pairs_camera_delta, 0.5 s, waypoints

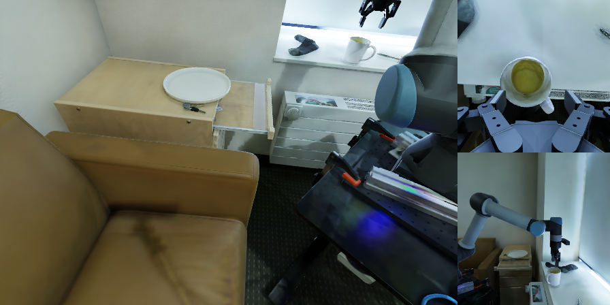R 607 -544 949, -6 70 71, 100 7 1, 75. Camera 469, 6 -69 -72

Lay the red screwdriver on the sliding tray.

position x=+2 y=-5 z=-3 rotation rx=+0.3 ry=+0.4 rz=+0.2 grip=+1
